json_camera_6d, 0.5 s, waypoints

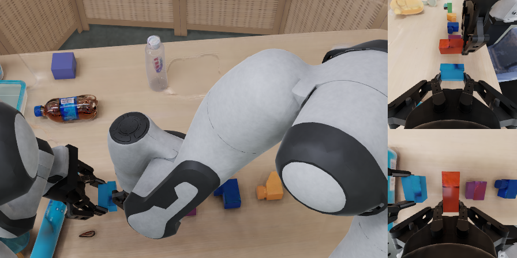R -105 177 1080, 1 55 84, 99 -12 6, 34. L -213 156 1099, 62 36 69, 11 84 -54, 54. Camera 1078, 0 -54 -84
{"right": {"position": [-0.105, 0.177, 1.080], "rotation": [-0.133, -0.828, 0.544, 0.991, -0.117, 0.065], "gripper": 0.034}, "left": {"position": [-0.213, 0.156, 1.099], "rotation": [0.776, -0.412, -0.478, 0.112, 0.836, -0.538], "gripper": 0.054}}

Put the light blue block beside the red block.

{"right": {"position": [-0.115, 0.193, 1.098], "rotation": [-0.108, -0.840, 0.531, 0.994, -0.090, 0.060], "gripper": 0.000}, "left": {"position": [-0.218, 0.173, 1.113], "rotation": [0.758, -0.422, -0.497, 0.113, 0.836, -0.537], "gripper": 0.014}}
